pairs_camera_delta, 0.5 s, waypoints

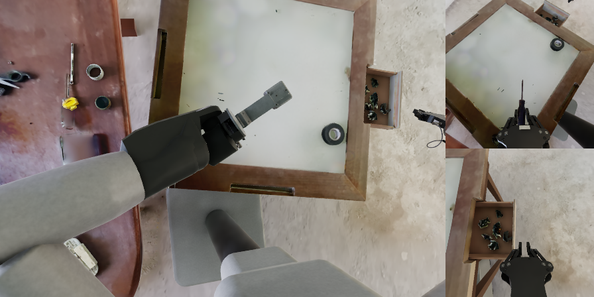R 706 -131 947, -10 -45 89, 98 10 16, 12. L 28 -61 719, 11 -15 98, 58 82 6, 22. Camera 849, 17 -5 -98

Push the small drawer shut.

R: position x=-1 y=+1 z=+0 rotation rx=+0.0 ry=-0.1 rz=+0.1 grip=-1 | L: position x=-126 y=-137 z=-13 rotation rx=+3.9 ry=-5.1 rz=-27.0 grip=-22
